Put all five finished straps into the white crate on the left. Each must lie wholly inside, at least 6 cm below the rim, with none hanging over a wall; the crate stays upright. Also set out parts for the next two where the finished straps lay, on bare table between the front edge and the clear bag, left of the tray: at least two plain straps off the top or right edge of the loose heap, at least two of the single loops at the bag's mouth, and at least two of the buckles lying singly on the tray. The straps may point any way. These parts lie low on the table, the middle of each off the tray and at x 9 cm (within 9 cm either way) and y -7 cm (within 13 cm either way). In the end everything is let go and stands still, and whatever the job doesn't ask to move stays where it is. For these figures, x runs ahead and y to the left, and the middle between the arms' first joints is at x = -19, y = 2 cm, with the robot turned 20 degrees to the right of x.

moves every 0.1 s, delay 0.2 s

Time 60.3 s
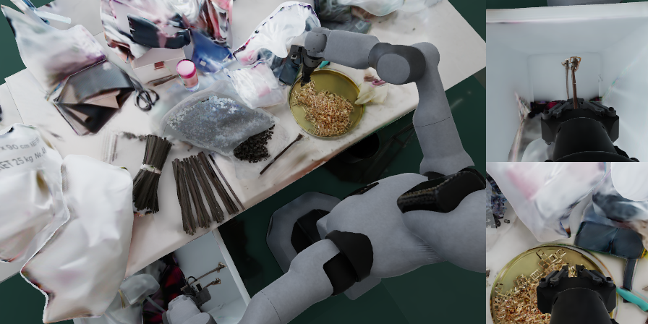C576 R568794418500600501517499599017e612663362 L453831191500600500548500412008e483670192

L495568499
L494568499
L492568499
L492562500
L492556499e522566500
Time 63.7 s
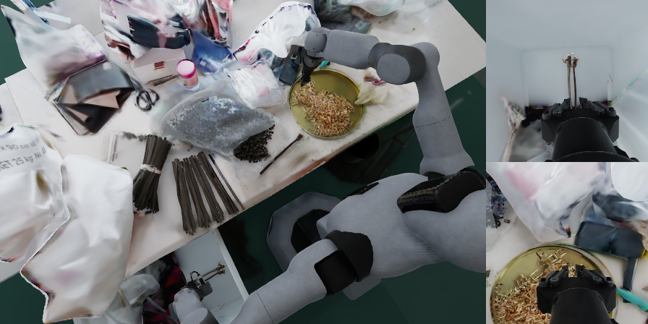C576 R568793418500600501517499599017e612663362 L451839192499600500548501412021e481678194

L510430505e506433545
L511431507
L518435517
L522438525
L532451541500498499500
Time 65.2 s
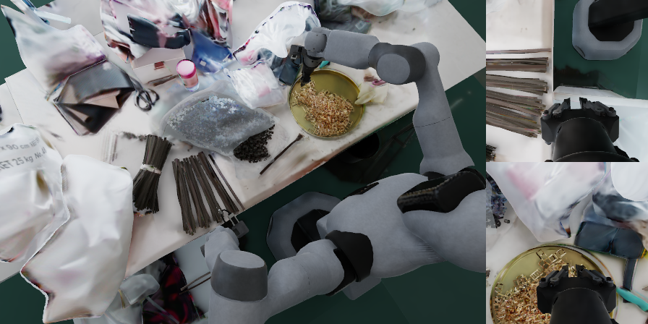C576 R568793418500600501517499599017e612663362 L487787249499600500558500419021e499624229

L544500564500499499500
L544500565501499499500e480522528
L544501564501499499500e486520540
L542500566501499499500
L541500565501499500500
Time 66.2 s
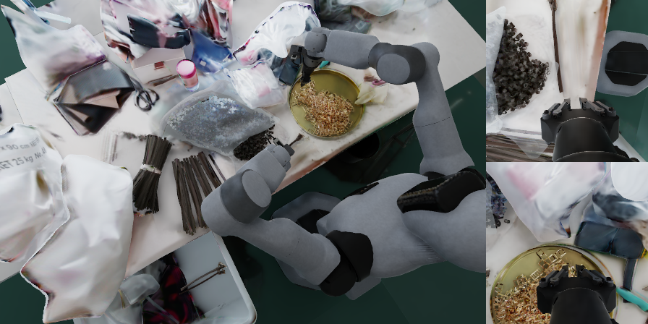C576 R568793418500600501517499599017e612663362 L530787314500600499567499426021e500638272

L536521560e531525553
L528521543500498500500e527522541
L518517531
L507509515
L503503505
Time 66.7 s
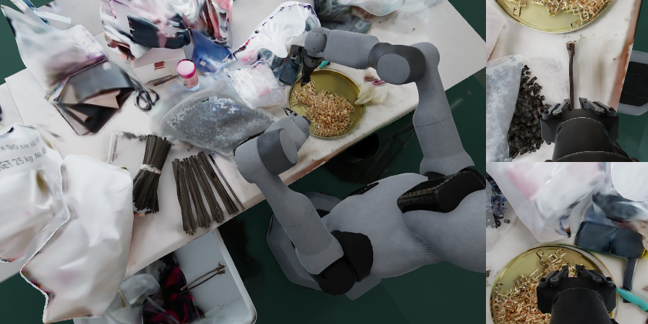C576 R568793418500600501517499599017e612663362 L544795338500600500570500429021e512645294

hold
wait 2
R500503500499498501500 L502503500
R500505499499497501500 L502506500
R502512501 L502513500
R502516501 L501518500
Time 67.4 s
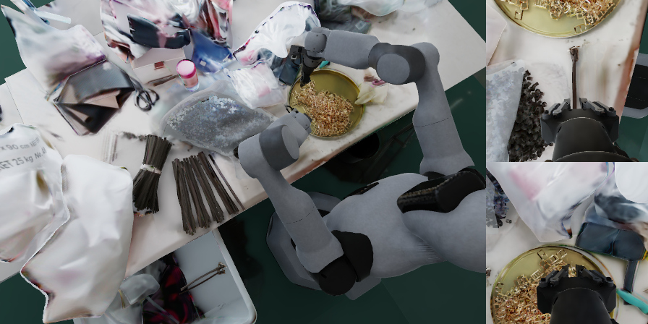C576 R567794417499600500514500599017e612664362 L545797339500600500570500429021e513649297

R502516502 L500517499
R500511502 L499512499
R499505502 L499506500
R499502502 L498503500
R499500502 L498502500
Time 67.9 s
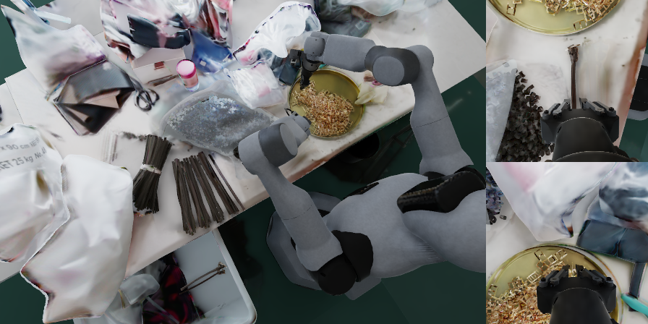C576 R568800417500600499514501599017e612668363 L546803339500600500571500429021e513653299

L498502500
L498502500
L498502500
L498502499
L498502499
L498502499
R500501500500500500483 L498502499501501500478
R500501500500500500483 L498503499501501500478
R500501500500500500490 L498502498500500500487
L499501498499500500492
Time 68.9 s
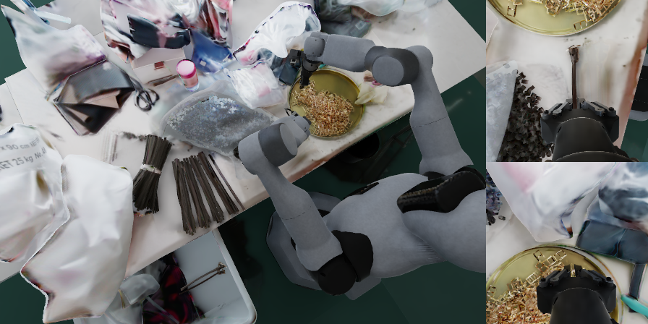C576 R568800417500600500514500599002e611668364 L545803339500600501570500429008e513653299

L499501498499500500492
L499501498500500500492
L499501498
L499501498
L499501498
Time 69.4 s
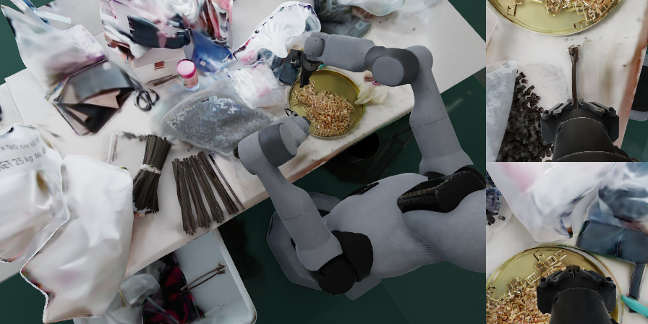C576 R568800417499600500514500599002e611668364 L545803339500600501570500429008e513653299

L499501499
R499494500 L498484495
R499487499 L496467491
R499474499 L493446486
R500465499 L492436480
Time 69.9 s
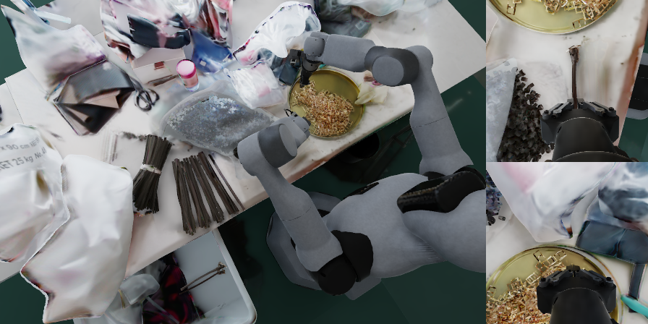C576 R567799417499600500514500599002e612666363 L544798337500600500570500429008e512648294

R504465486498502500499 L482446465501502500492
R507470472495505501499 L475460452501503500492e496456444
R508484453492509503499 L469481439499503500492e496466448
R509494443491511504499 L464493438500504501492
R511500435489510504499 L464500435499503500492
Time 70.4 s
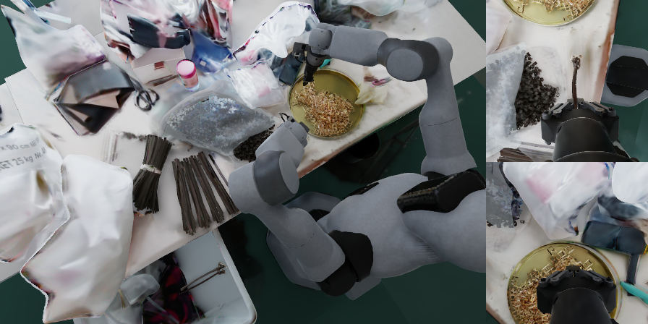C576 R568784408496600495522506597002e618654360 L533776318500600501568501426008e508629271

R510500435489510504499 L466500434499502499492e494484451
R510499437489511503499e515479491 L466500436500502499492e499484451
R510499436489510503499e511479489 L465500435499502500492
R513500439490510503499 L466501435499502499492
R513500438490511504499 L466501436500502499492
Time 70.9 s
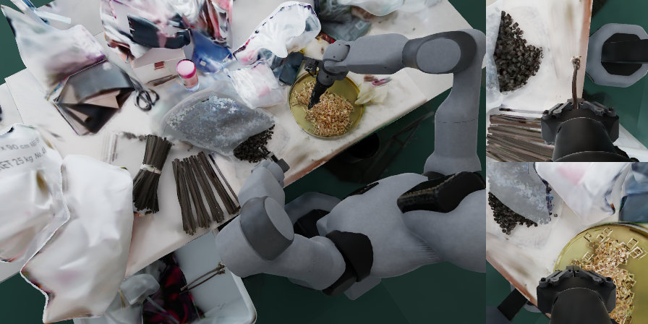C576 R572784380487597480538524589002e628644358 L516776290499600501563501422008e505621249

R513499437490511503499 L465501437500501500492e504496446
R513499436490510503499 L465501437500501500492e507497452
R512510441490509503499 L465503439500501499492
R512520445490509503499 L462503438500501499492
R509532465494506501499 L459503439500501500492
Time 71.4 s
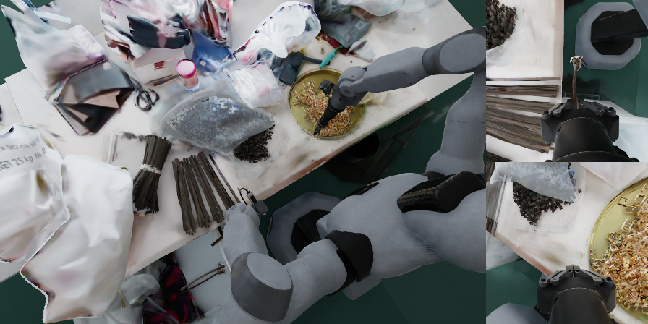C576 R576785349473591467552542574002e636641357 L497778255500600500557500418008e507618224

R506539485497502500499 L458503439500501501492
R502531496 L459503439500502501492e498506480
R501519499 L459503439500502501492e494508479
R499507500e505509505 L458504440500501501492
R500502500e507505503 L457504439500501501492
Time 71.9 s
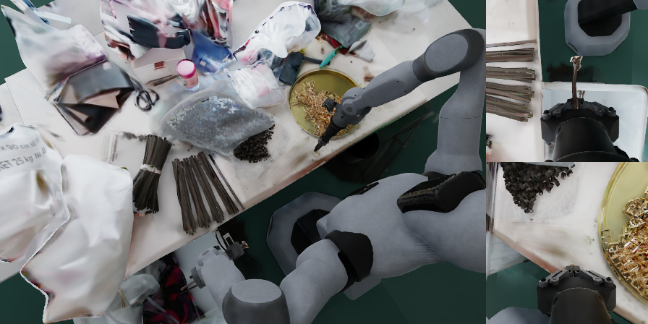C576 R579799340470588463556547569002e636650363 L480779228500600500552500415008e508619216

L458512440500502500492
L459519441500503501492
L464535449500503501492
L469546456
L480559471
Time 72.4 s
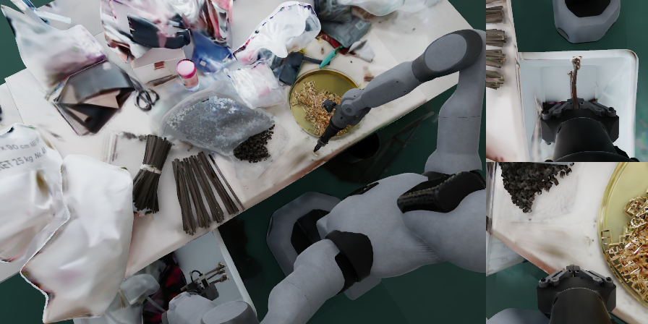C576 R579801340470588463555547569002e637652364 L461786199500600500548500412008e499630207

L485565480
L493570492
L495570498
L497571503
L497571502
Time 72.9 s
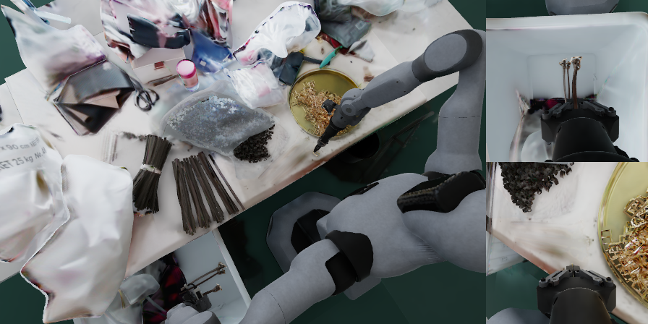C576 R579801340471588463555547569002e638652364 L454821187500600500548500412008e484661195

Re506502502 L496571503
Re506503502 L495570502
L494570502
L493570503
L493565503
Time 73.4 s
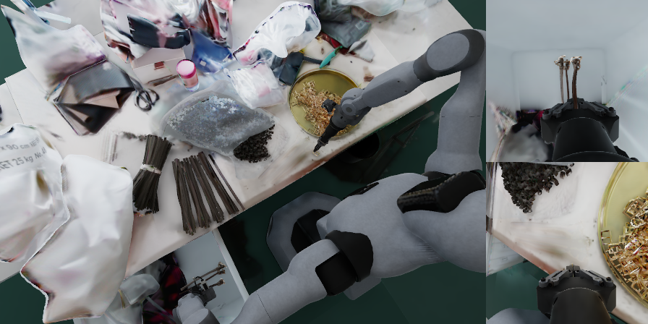C576 R579800340470588463555547569002e639652364 L455854187501600500547500412008e482692189

L493561503e523571498
L492545502e522555500
L493532501
L492522499
L495521502
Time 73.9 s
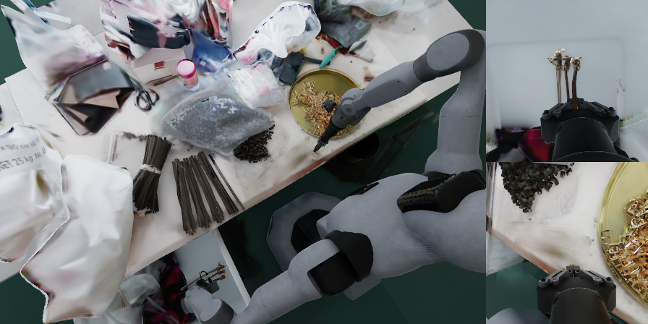C576 R579800340470588463555547569002e639652364 L454885187501600500547500412008e490725189

L496512503
L496504502
L496499502
L499500502
L500500503
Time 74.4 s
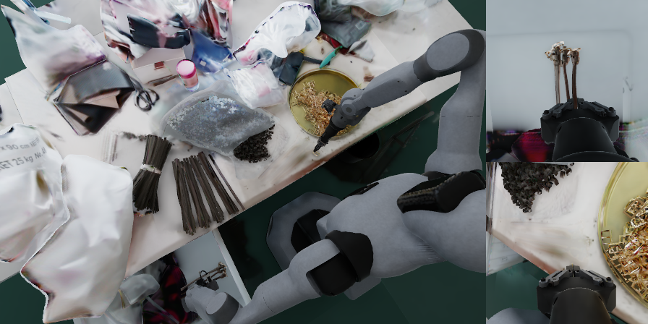C576 R579800340470588463555547569002e639652365 L453890187500600500548500412008e493733191

L500500503
L499500503
L500500502
hold
hold
hold
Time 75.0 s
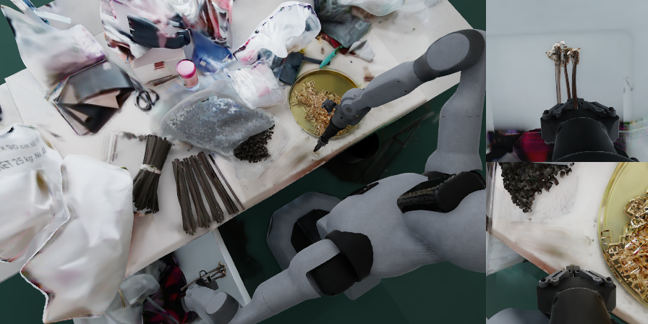C576 R579800340470588463555547569002e639652365 L453890187500600500547500412008e493733191

R500500500500500500527 L500500500500500500514
R500500500500500500527 L500500500500500500514
R500500500500500500522 L500500500500500500512
R500500500500500500506
hold
hold
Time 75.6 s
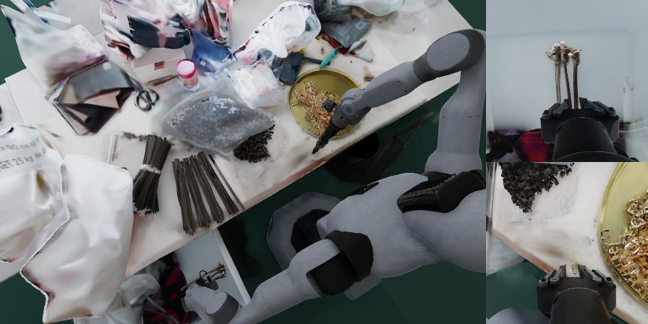C576 R579800340470588463555547569028e639652365 L453890187500600500547500412021e492731191

hold
L500484501
L501467501
R504486506 L499446500
R509472512 L504436503
R505466529503503499500 L506431504
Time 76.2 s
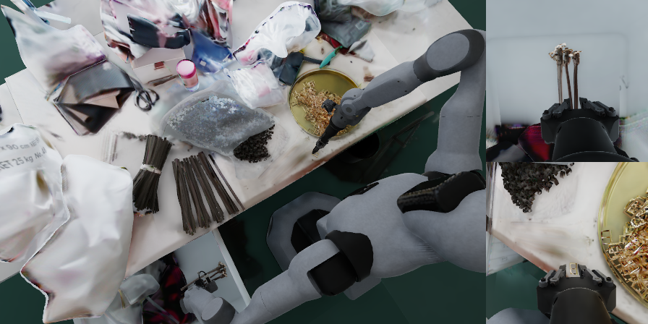C576 R579800340471588463555547569028e639651364 L452881187499600500548501412021e489722189

R501469540506505497500 L508432504
R490481553509508496500 L508432502
R483493558511510495500 L508432500
R480500558512510494500 L507432499
R479500557512509495500 L507432499
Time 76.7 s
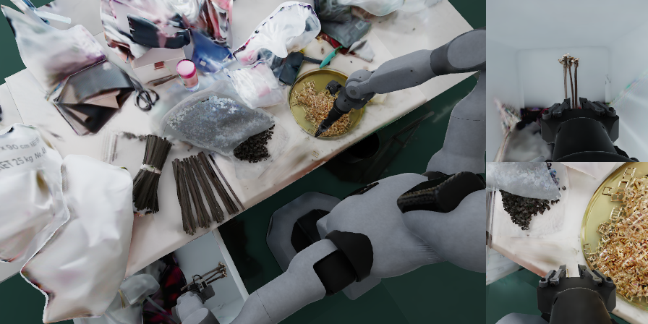C576 R579788358472592473563538567028e642642358 L452846189499600501548501412021e481685191

R479500557511509495500e487509505 L507432499e502437543
R479499558511510494500e493515509 L506432500e506440546
R476498557511510495500 L507433505
R476498557511509496500 L508434509
R476505553510511497500 L510439523499496500500
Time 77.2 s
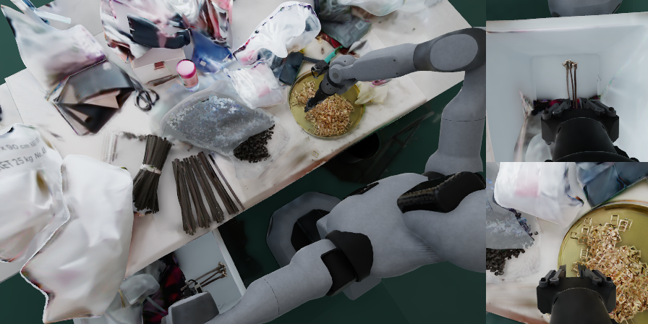C576 R569788390483599500579514560028e635648361 L454809191500600501547501412021e483650210

R476511551510511497500e503554522 L511444534499493500500
R482517534507508498500 L515458551500482499500
R489517523505506498500 L516469560501472500500
R495510510503503499500e500522506 L520484565501473499500
R497503503e511519506 L520492565500475499500
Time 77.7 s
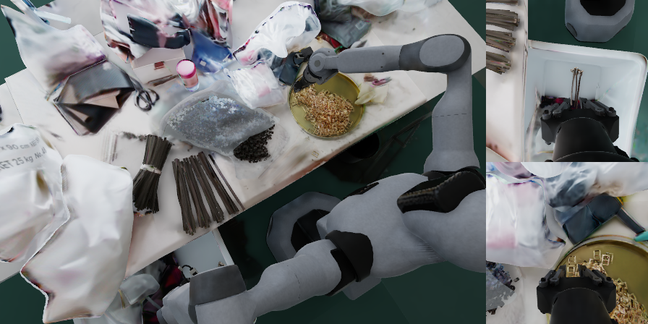C576 R561793410490598517587501549028e639666370 L458785207499600500565500424021e494629225

R498500499 L520498568500476499500
R497500497 L519499569500477499500
R499500498 L519500569500478499500
Re510514503 L518500569500478500500
Re512518504 L519500569500478500500
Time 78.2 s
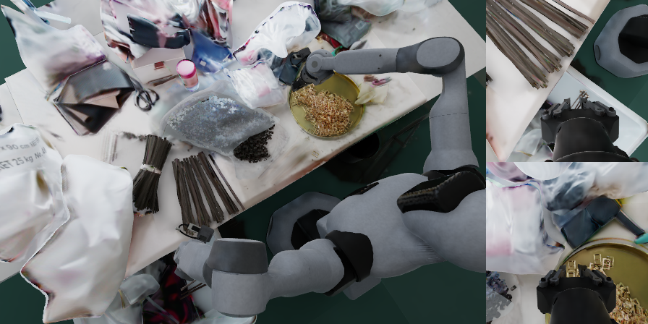C576 R560794412490598519588500547028e640673372 L467782240500600500593500464021e501623236

R499502498 L518499569501478499500e493506506
L517499569501477500500e491509510
L515499571501477500500
Re509514502 L516506569500477500500
Re510516503 L513513568500476501500
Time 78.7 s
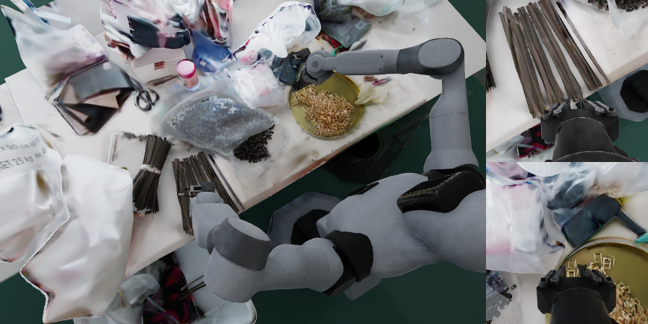C576 R560795411490598518588500547028e642676372 L476782274500600500600500508021e499625244

L514527559500477500500
L512537553500478500500e496532557
L508533536500483500500e495529541
Re506512501 L504523526500490501500
Re506511501 L500511513500495501500
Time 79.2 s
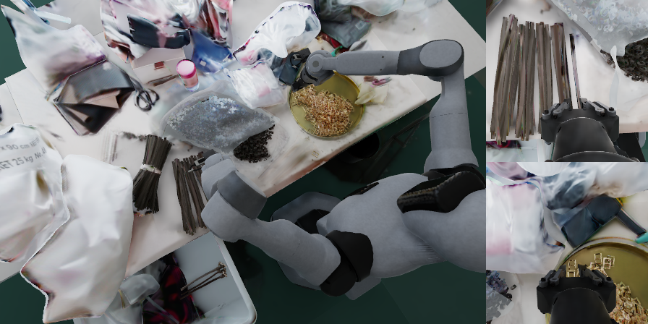C576 R560795411490598518588500547028e644679373 L483793303501600500587500549021e496635265

L499504506e496505501
L498500502e496502496
hold
hold
hold
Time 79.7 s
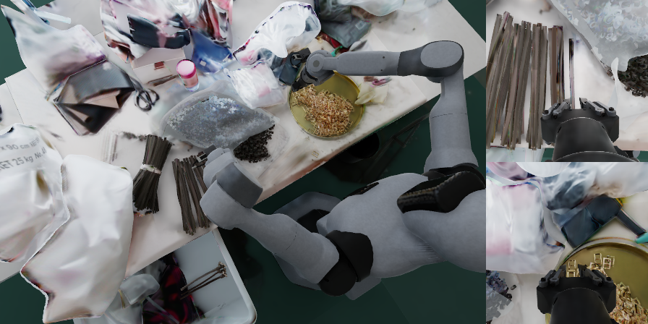C576 R560795411490598518588500547028e646681373 L483798308500600500583500555021e495641270

hold
hold
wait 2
R501503500 L499500499
R501507501 L498500497
R501514500 L499509497e487510491
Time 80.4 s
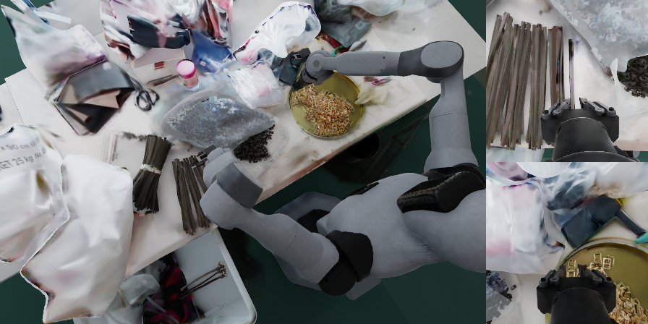C576 R560795412490598519588500547028e646683373 L483797308500600500583500555021e494642270

R500518501 L499517498e482518492
R500517499e499515501 L502517501
R500512500e500514501 L501511502
R499505500 L500505502
L500503501e494505494
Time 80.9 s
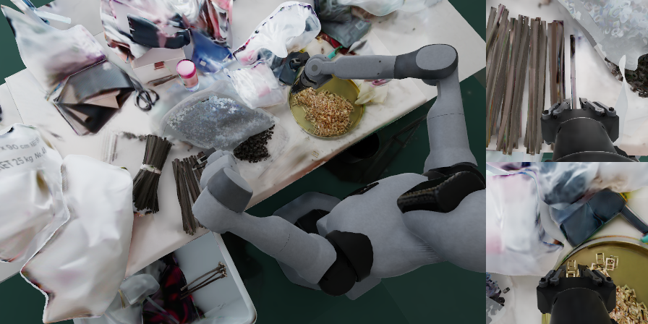C576 R561802411490598519588500547028e645686374 L483803307500600500583500555021e490646268

L500503500e494505494
L500503500
L500503499
L500502499
L500502499
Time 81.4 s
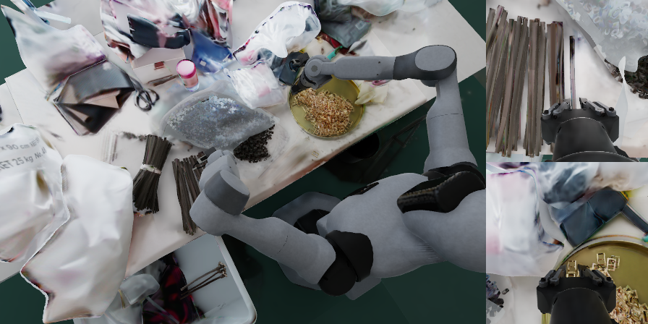C576 R561802412490598519588500547028e645688374 L483803308500600500583500555021e489647267

L500503499
R500501500500500500473 L500503499500500499479
R500501500500500500473 L500502499500500499479
R500501500500500500482 L499502498500500500487
R500501500500499500483 L499501498500500500493e495503494
R500501500500499500483 L499501498500500500493e495503494
L500501498500500500493
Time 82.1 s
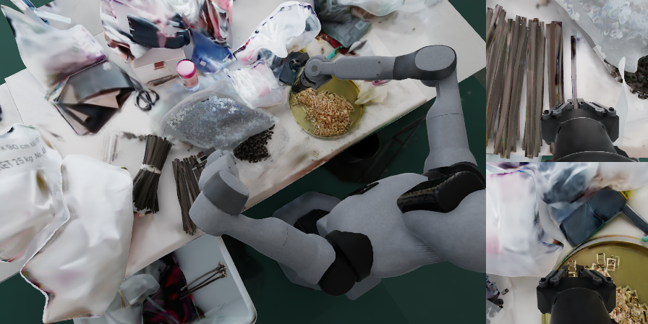C576 R561802412490598519588500547018e645688374 L483803308500600500584499555008e488647267

L501501498
L501501498
L501501499
L501501499
R500493500 L502485496
R500486500 L504469494
R500471500 L512456485503503502493
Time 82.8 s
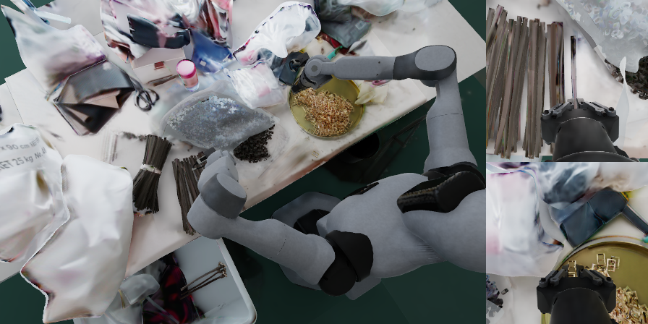C576 R561802412490598518588500548018e646686374 L483802307500600500584500555008e488645261

R499460500 L521452474505506503493e506464439
R500459488500498500490 L537460464508509503493e505471429
R503464475500495500490e522486497 L546469465510511504493
R507480455500492500490e527493497 L547483475504523501493
R508491442500490501490 L541491490499535499493e506493490
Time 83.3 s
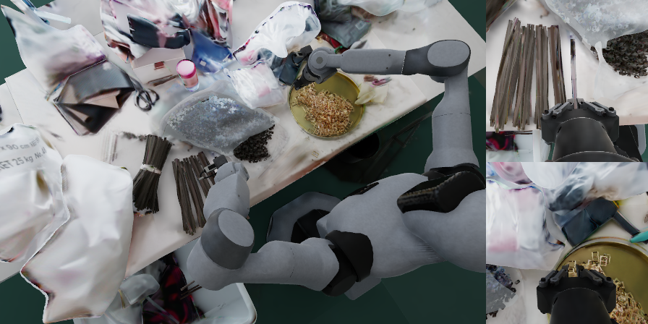C576 R562788409491598518587499549018e650680373 L491783297494599509589501546008e491633244

R510498435500488500490 L533497505497539499493
R512498437500488500490 L533500512496539499493
R513499437500488500490 L536505515496539500493
R513499437500489500490 L539508518497540501493e518495554
R512499437500489500490 L547513520497540501493e527496568
